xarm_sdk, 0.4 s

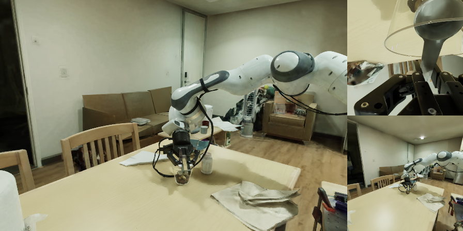R 576 140 85, -54 66 -52, -77 -64 0, 18. Camera 235 757 458, 53 -82 -22, -84 -55 2
arm.set_servo_cartesian([576.1, 140.0, 84.5, 179.8, 58.5, -50.6])
arm.set_gripper_position(176)

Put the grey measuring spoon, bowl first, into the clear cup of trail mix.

arm.set_servo_cartesian([577.4, 140.9, 85.6, 180.3, 58.6, -50.3])
arm.set_gripper_position(421)
